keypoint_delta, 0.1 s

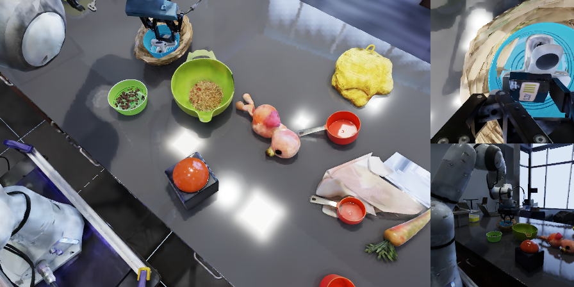R -167 646 719, -1 100 -1, -99 0 16, 51. Camera 723, -1 89 45, 100 1 0

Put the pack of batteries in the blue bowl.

R487496506508499501496500503
